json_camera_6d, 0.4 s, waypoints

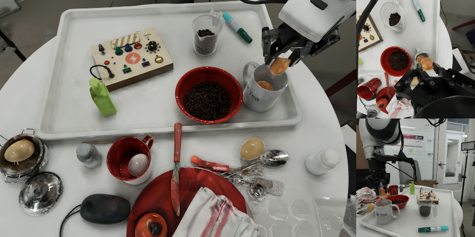R 214 -119 496, 0 32 95, 100 -1 1, 43. Camera 546, 0 -45 -89
{"arm": {"position": [0.214, -0.119, 0.496], "rotation": [-0.010, -0.947, 0.321, 1.000, -0.008, 0.007], "gripper": 0.043}}

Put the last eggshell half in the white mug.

{"arm": {"position": [0.213, -0.118, 0.498], "rotation": [-0.013, -0.950, 0.313, 1.000, -0.014, 0.000], "gripper": 0.003}}
